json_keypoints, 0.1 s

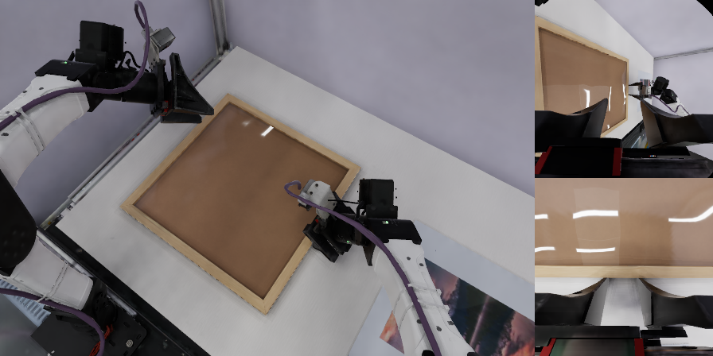R 402 26 18, 0 64 -77, 100 -1 0, 58. L 412 342 213, 69 -58 -44, 1 -59 80, 70. Camera 137 -6 756, 37 26 -89, 57 -82 0
{"right": {"points": [401.4, -51.0, 110.3, 362.9, 26.2, 18.3, 441.0, 25.7, 18.2]}, "left": {"points": [329.5, 411.5, 265.3, 412.6, 315.4, 248.6, 411.4, 368.7, 176.5]}}

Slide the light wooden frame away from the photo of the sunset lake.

{"right": {"points": [398.4, -45.6, 108.2, 358.0, 32.7, 17.8, 436.2, 32.5, 16.5]}, "left": {"points": [329.2, 411.9, 264.2, 411.9, 315.3, 248.0, 411.1, 368.9, 175.5]}}
